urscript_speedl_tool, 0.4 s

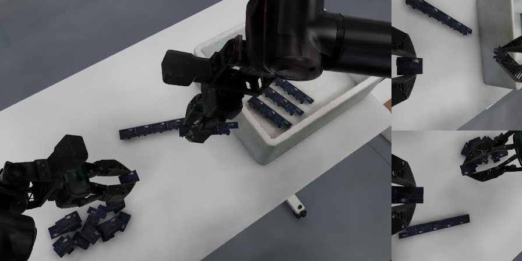R -13 680 351, -42 91 -3, -8 0 100, 26. L -146 759 271, 66 69 30, 41 0 -91, 26. Camera 834, 0 89 46, 100 0 0

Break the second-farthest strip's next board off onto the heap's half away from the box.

speedl(in_tool([-0.060, 0.068, -0.076, -0.13, -0.01, 0.28]), a=5) # right
rq_move(255) # right
speedl(in_tool([-0.061, 0.031, -0.060, 0.25, 0.00, -0.24]), a=5) # left
rq_move(255) # left
